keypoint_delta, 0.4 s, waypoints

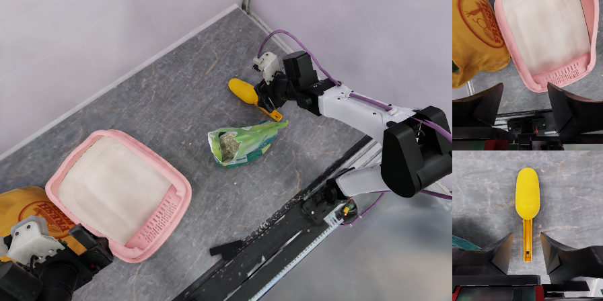R 124 723 385, -53 72 45, 65 0 76, 55. L -307 562 -68, -33 78 54, 84 -2 54, 82. Camera 801, 0 96 27, 100 0 0

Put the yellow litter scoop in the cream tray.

R502559500496498495502499502 L500500500
